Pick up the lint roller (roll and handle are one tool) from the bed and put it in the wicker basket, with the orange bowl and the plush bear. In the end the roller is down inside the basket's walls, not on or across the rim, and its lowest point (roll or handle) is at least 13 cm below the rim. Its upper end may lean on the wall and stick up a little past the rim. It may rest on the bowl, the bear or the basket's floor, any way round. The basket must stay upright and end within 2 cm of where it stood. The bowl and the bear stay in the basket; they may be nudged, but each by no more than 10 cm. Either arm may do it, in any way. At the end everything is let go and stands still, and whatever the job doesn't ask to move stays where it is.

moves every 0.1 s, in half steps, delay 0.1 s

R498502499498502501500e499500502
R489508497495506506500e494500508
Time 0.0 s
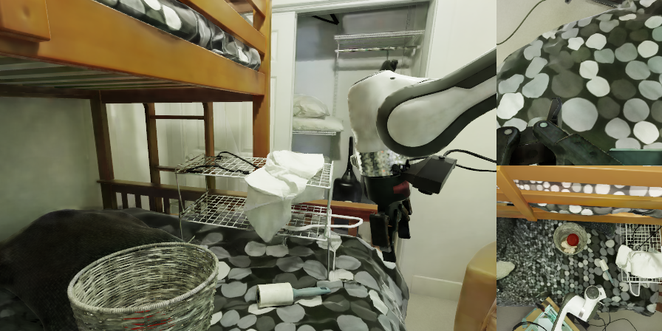C512 R579571376525597496431515429088e637461296

R476516495493514510500e489498518
R457526494486524517500e480498531
R441536496482534524500e472498546
R428542502477544528500e463500561
R416546512473554531500e457502573
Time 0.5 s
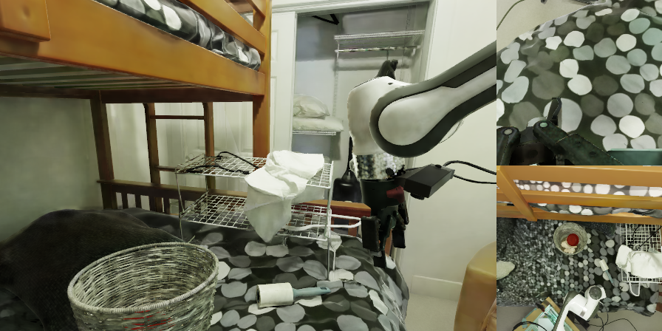C512 R573575374516598487423504436088e635461300

R407548523470562534500e452504585
R400550535468570534500e451510595
R400552550466578533500e448514602
R402554564463584531500e448520609
R406556579463588530500e449528611
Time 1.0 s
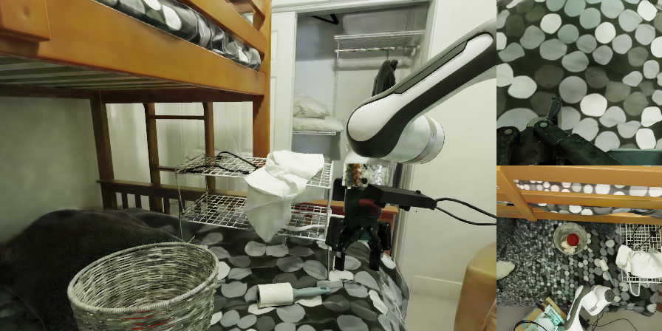C512 R556583376485594469407476473088e628462313

R415560595462592528500e451534612
R427564608461596524500e456540613
R443570619462598521500e459546612
R459576624461598517500e467550609
R474580626463596515500e470554604
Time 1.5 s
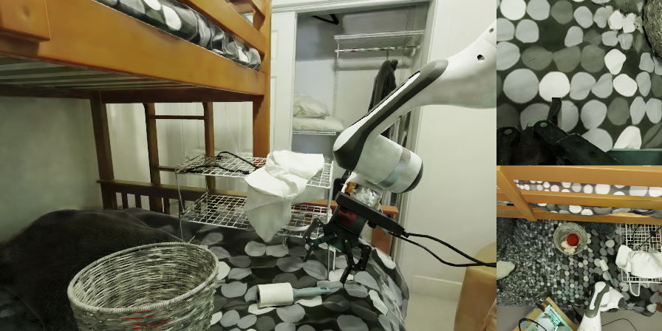C512 R544595393449580469416460536088e620468331

R490584624464592512500e475556599
R503586618465588510500e481556591
R517584608467582508500e484556582
R524580597470574504500e488552572
R529574585474566503500e491548561
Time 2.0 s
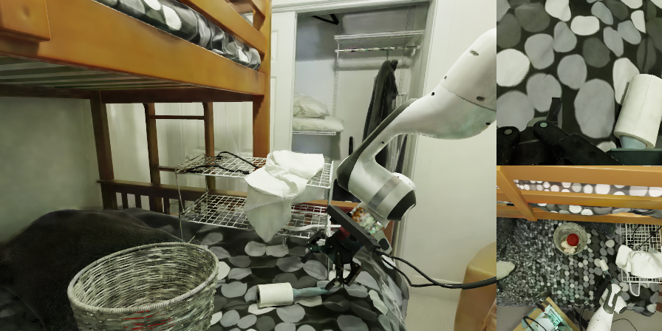C512 R544611412431571488453468582088e617476347

R527562571478556502500e492542552
R522550556482544503500e495534539
R516532541486532502500e498524528
R508518529492520502500e499514517
R502506520494512502500
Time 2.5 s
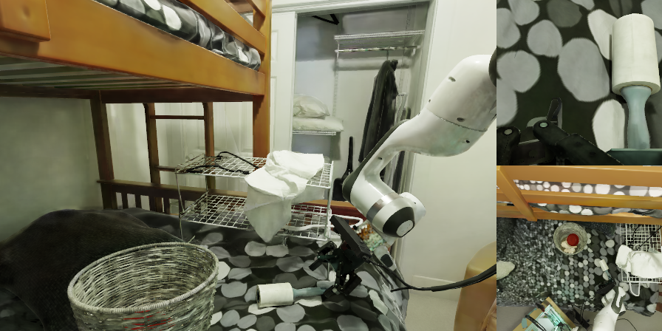C512 R549621422428569500478478595088e615483355

R499500517496508501500
R500498515498508501500
R499498513498506501500
R501500510498506501500
R500500508
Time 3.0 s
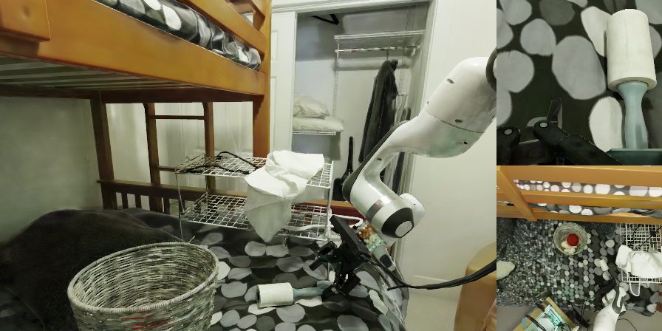C512 R549622423428569501481479596088e615483355

R502502506
R501502504
hold
hold
hold
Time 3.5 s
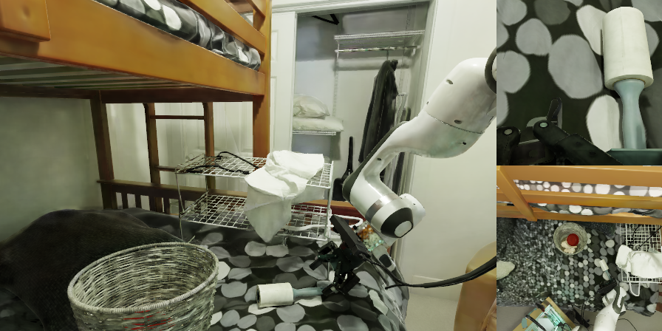C512 R550622424428569502483479596088e615484356

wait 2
R484508517502500499460
R471518536504500501460
R461534547504500501460
R456552550504500501469
R462564542504498499478
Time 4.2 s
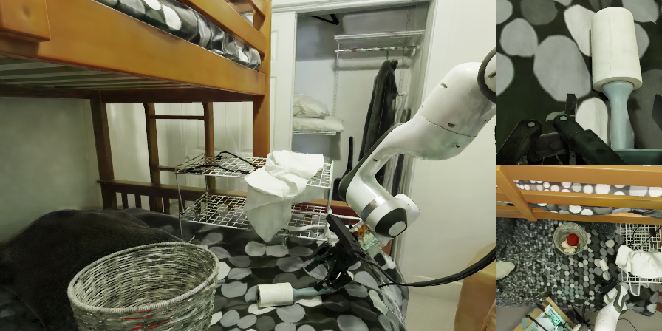C512 R547623429427568504484478596062e614487358

R468566534504498499488
R475560528
R481542520506498498500
R485534515506496498500
R486528510506496500500
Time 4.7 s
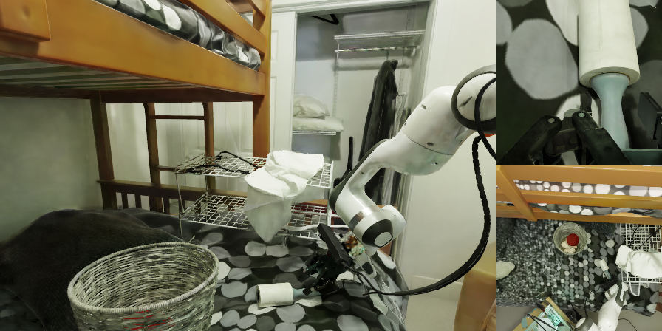C512 R543633434427568504485478597045e611496365

R488526508506496500500
R489526505506496498500
R491524505506496498500
R491524505506496498500
R491522505504496499500
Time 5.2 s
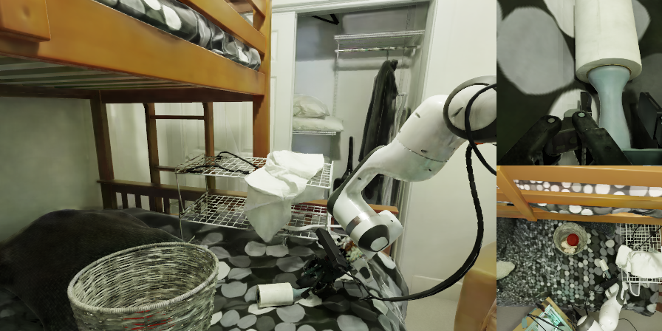C512 R542637436427568505485478596045e610499367

R490518503504496499500
R492514500504496499500
R493508498506496498500
R493504498506496498500
R493502498506496498500
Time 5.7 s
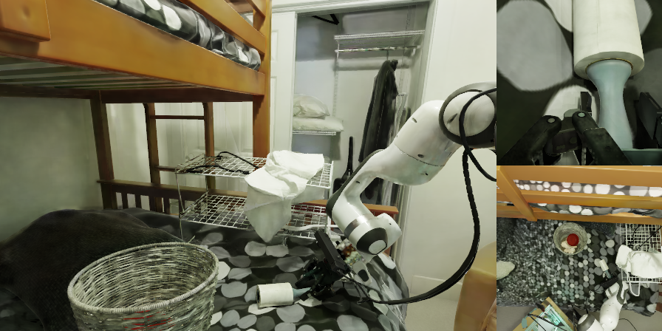C512 R542639437427568505486478596045e610501369

R494502495504494499500
R494502495
R497504497
hold
R502502501
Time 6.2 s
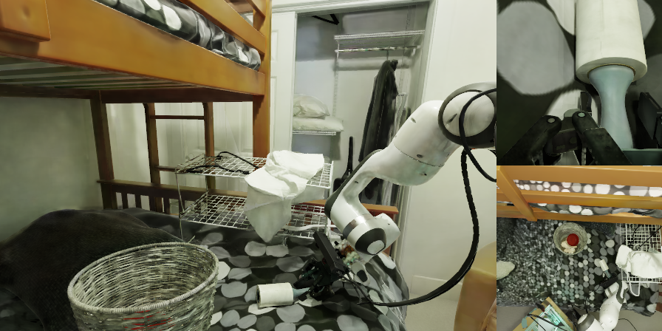C512 R541640436427568504484476596045e609501368

R504502501
R504500501
hold
hold
hold
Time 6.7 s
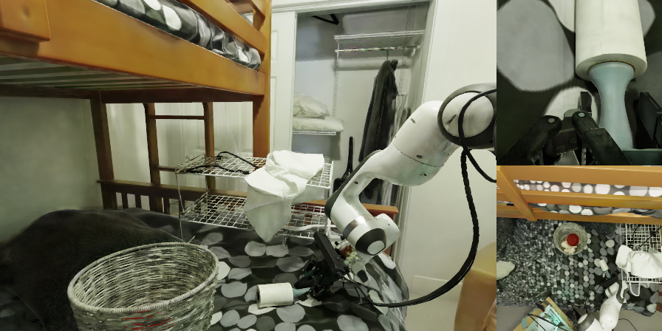C512 R541640436427568505483476596045e609502369

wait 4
R500498500500500500460
R499498498500500500460
R499498498500500500460
R499498498500500500469
R499498498500500500477
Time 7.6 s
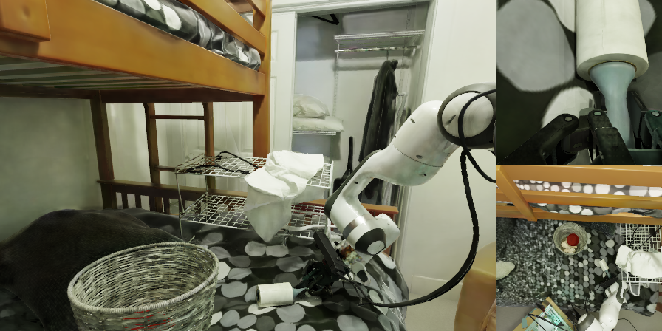C512 R541640436427569504483476596024e609501368

R499498498500500500477
R499498498500500500477
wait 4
R502480493
R503460489
R503418474
R503378460
R498352444500502500490
R495338433
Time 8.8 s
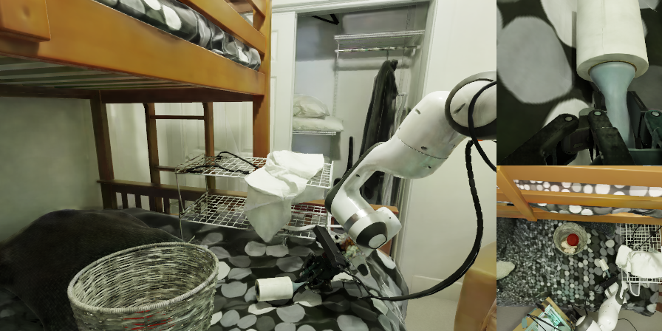C512 R540632435427568505483475595024e610496364

R492338421501504498490
R490346413501506496490
R487354410501506496490
R483360407501506496490
R480364408503506495490
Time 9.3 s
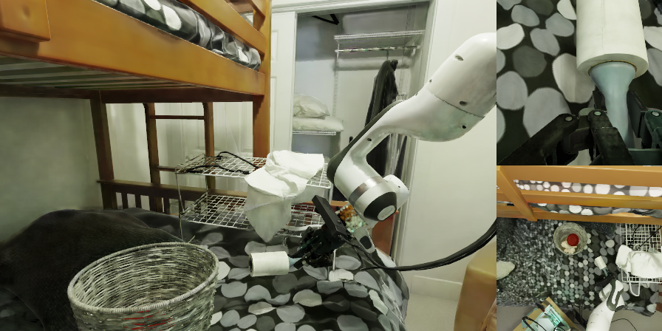C512 R535604424427568507484472595024e614477346

R476368411503508495490
R472370410503508497490
R468372411503508497490
R466376410505508496490
R462378413505510496490
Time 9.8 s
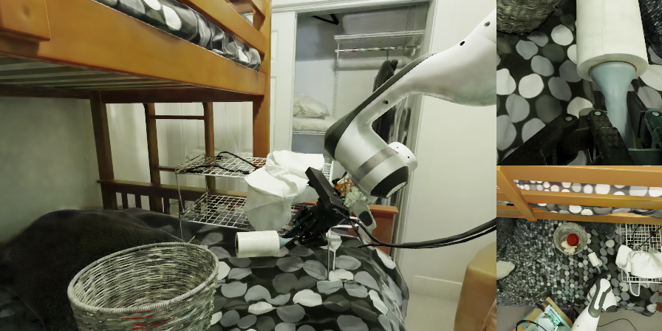C512 R526581409428568510485470594024e619466326

R458382412506510498490
R455384415504512499490
R451386416504512499490
R449388419504512499490
R442392423502514501490
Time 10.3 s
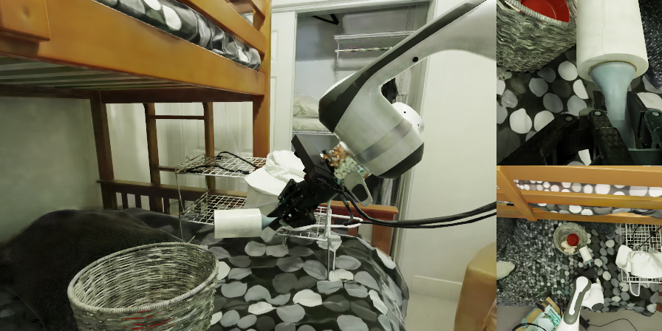C512 R514560393429569515488467594024e625462310

R438394429501516504490
R459426453501514504490
R481456478501512502490
R500480500499508502490
R508494512498508501490
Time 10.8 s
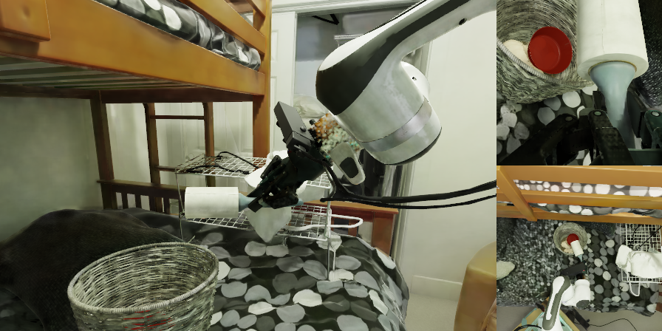C512 R504545381429567520493465594024e628461300

R510498512500506500490
R507496510500506500490
R505496509
R504496505
R501496504
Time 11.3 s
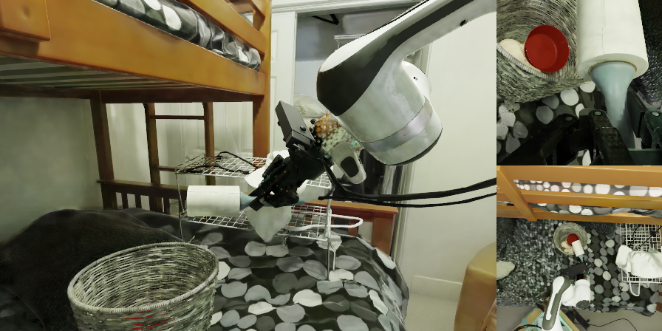C512 R505545383429567521496466594024e629461300

R500496500
R499496498
R499496496
hold
hold
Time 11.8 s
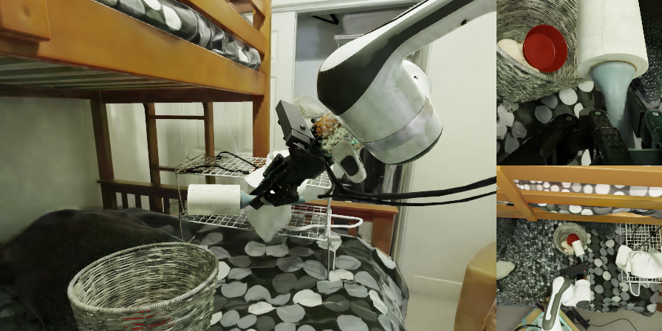C512 R505545383429567522496466594024e629461300

hold
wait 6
R476506495497502497490
R452510487496506493490
R433524484494508487490
R417534487493508483490
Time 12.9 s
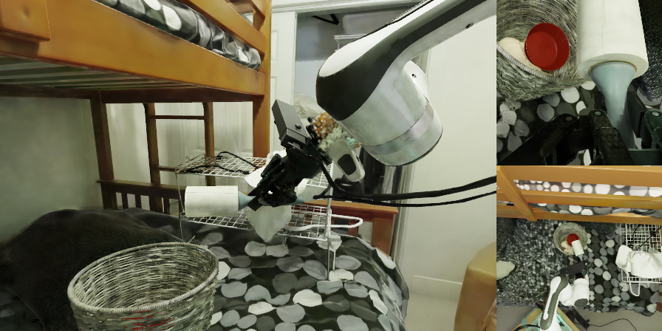C512 R503545381432570522496466594024e627462300

R413544494493508481490
R412550505492508479490
R416552512489508478490
R416554512489508478490
R418558513488506474490
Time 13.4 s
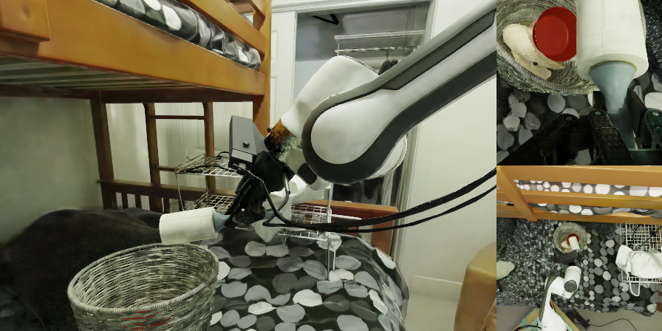C512 R492554377446581525495467594024e619463308

R418558511488506472490
R420562511487506470490
R419566507487504468490
R420572504488502466490
R422578504489502463490e388574568
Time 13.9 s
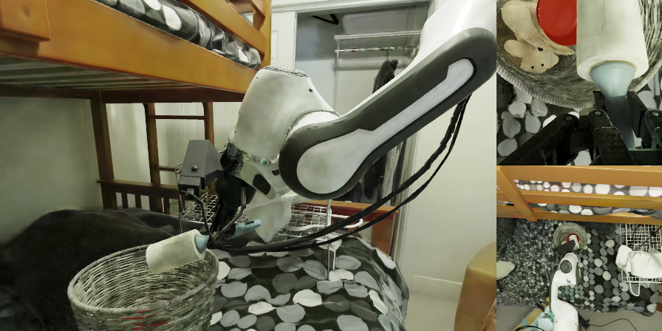C512 R484565378466591524492471595024e610469325

R426582503489504463490
R428586502491504461490
R432588501493504460490
R436590502492504459490
R438590503495504460490e365620508
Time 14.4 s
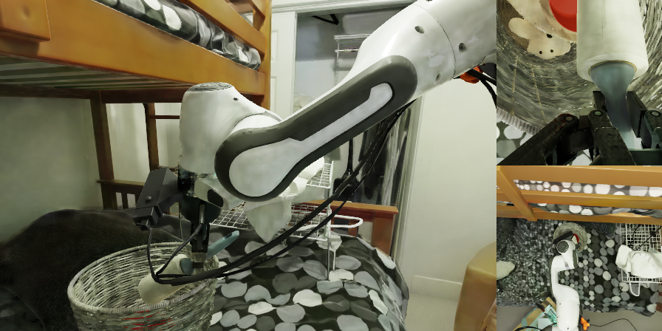C512 R476577377490597521486477596024e594480333

R442586502494504464490e372622495
R448578499496500470490
R455558488492498479490
R458548485492496486490
R463540486490494488490
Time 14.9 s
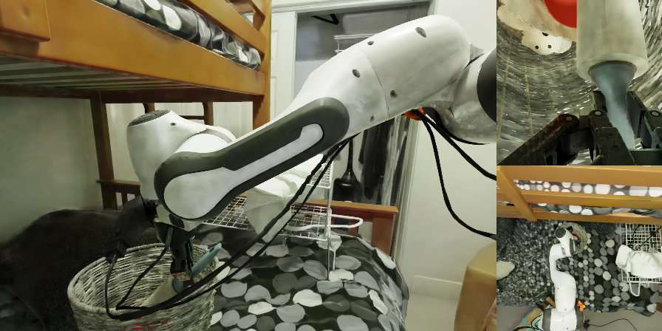C512 R471588380509597522487479597024e578495334

R466538485490494488490e443566477
R470540482491492490490e446564472
R469542478491490490490
R470540475493488490490
R470540475491490490490
